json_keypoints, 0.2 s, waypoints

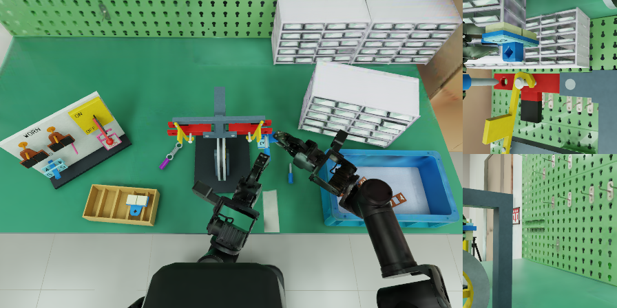R 560 -148 221, 60 80 0, 0 0 -100, 5. L 461 -97 274, 91 -42 1, -1 0 100, 14. Camera 138 -19 990, 43 1 -90, 2 -100 0
{"right": {"points": [488.5, -244.2, 221.4, 560.1, -147.9, 233.8, 560.2, -147.9, 208.7]}, "left": {"points": [351.5, -47.3, 273.1, 460.4, -97.5, 291.1, 460.7, -97.4, 256.9]}}

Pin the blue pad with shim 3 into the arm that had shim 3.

{"right": {"points": [489.8, -246.3, 226.4, 561.4, -150.0, 236.3, 561.4, -150.0, 216.3]}, "left": {"points": [351.6, -47.2, 272.9, 460.5, -97.5, 283.7, 460.7, -97.4, 263.7]}}
